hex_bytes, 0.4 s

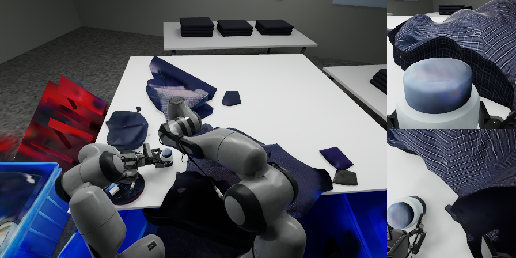R -57 811 623, 1 100 5, 65 3 -76, 89. L -143 1015 713, 90 29 34, 36 0 -93, 83. Camera 1096, 2 72 69, 100 -2 0

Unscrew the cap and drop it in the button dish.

74D6038D27C079D8C30047F67F77F48077F1807830
